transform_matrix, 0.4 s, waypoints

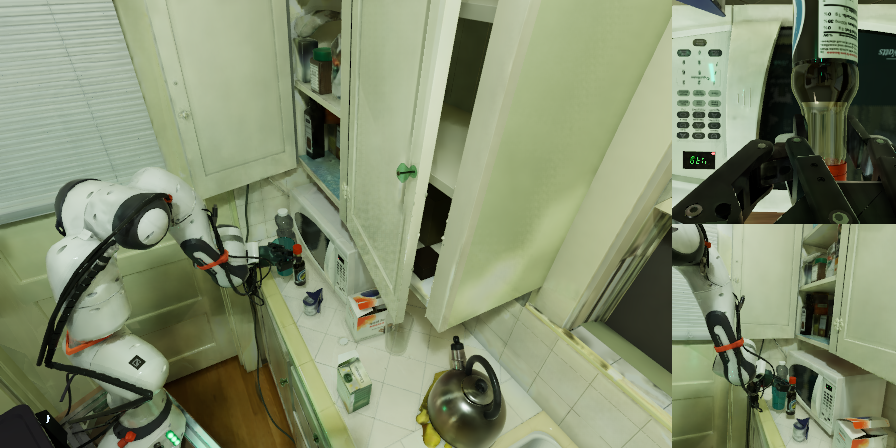R 599 39 162, 84 -40 -37, 43 90 0, 33. Camera -77 -654 1006, 64 49 -59, 61 -79 1
matrix: -0.331 0.429 0.841 0.599 0.160 0.904 -0.398 0.039 -0.930 0.003 -0.368 0.162; gripper: 0.033

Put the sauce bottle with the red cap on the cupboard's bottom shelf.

matrix: -0.325 0.477 0.816 0.629 0.185 0.879 -0.440 0.056 -0.927 0.007 -0.374 0.298; gripper: 0.000
